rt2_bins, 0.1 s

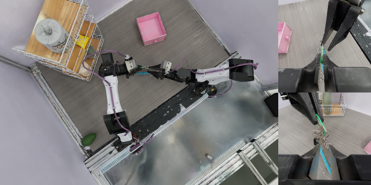R 260 -41 160, 81 59 -4, 59 -81 1, 23. L 293 7 203, -34 -91 -25, -94 34 2, 3. Camera 90 154 1181, 9 -6 -99, -58 -81 0

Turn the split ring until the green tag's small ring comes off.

0 129 129 128 127 130 128 255 128 128 128 128 128 128 255
